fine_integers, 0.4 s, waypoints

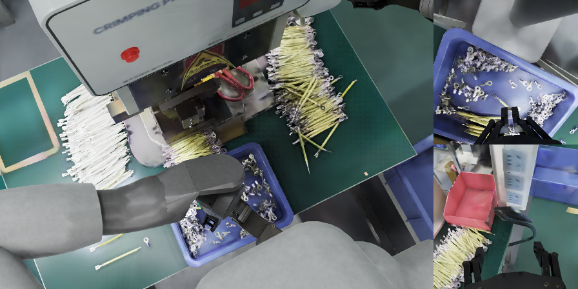R 474 -431 144, 77 32 -56, 38 -93 0, 72. L 213 -8 51, -8 -5 -100, -48 88 0, 6. Camera 129 47 1061, 20 -10 -98, -45 -90 0
47388,-43108,14408,-25722,-5062,-13693,7234,21307,-800,5127,7597,-29582,375,638

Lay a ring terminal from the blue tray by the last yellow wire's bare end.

47388,-43108,14408,-25722,-5062,-13693,7240,28283,10047,5065,14406,-27039,713,0
